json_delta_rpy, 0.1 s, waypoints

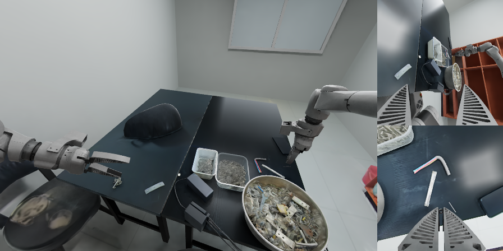R 563 -481 78, -1 0 -100, 85 -53 -1, 9. L 407 262 218, 13 -87 -48, -17 -50 85, 119. Base. Camera 52 23 669, 81 0 -59, 0 -100 0

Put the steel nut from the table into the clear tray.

{"right": {"position": {"x": 4.0, "y": 2.1, "z": 14.4}, "rotation": {"roll": 0.0, "pitch": -0.6, "yaw": -0.5}, "grip": 0.04}, "left": {"position": {"x": 0.1, "y": 0.0, "z": -0.8}, "rotation": {"roll": 0.2, "pitch": -0.2, "yaw": -0.2}}}
